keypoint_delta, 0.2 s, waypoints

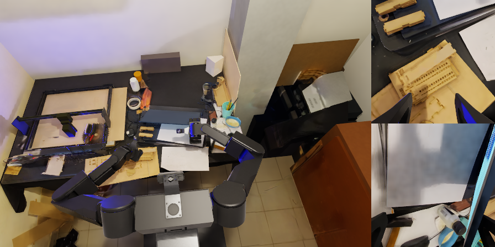R 23 1182 670, -2 89 45, -2 -45 89, 100. L -310 1200 550, 26 85 46, 87 0 -49, 49. Camera 1335, -2 85 52, 100 3 0

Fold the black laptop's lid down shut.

R498535483506497486502516485 L500500500504500498496500502
